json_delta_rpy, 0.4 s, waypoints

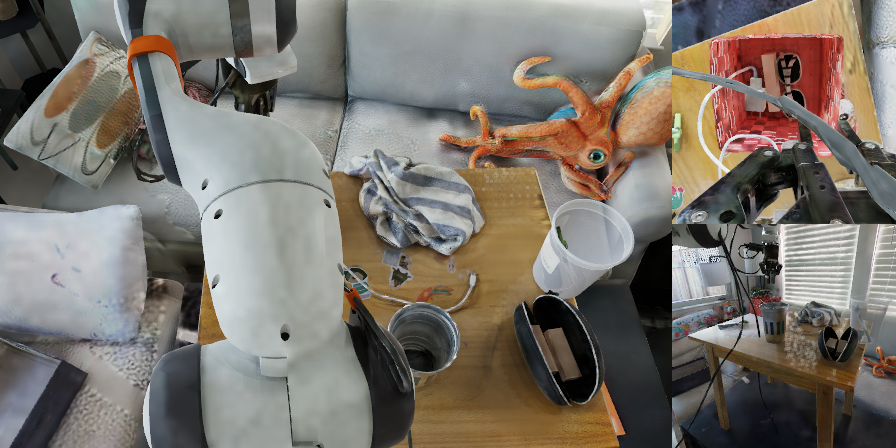R 654 276 167, -10 0 -100, 99 -3 -10, 25. Camera 143 24 800, 53 13 -84, 25 -97 1

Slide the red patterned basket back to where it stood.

{"arm": {"position": {"x": 20.7, "y": 2.1, "z": -59.9}, "rotation": {"roll": -0.5, "pitch": -0.2, "yaw": 0.9}, "grip": 0.29}}
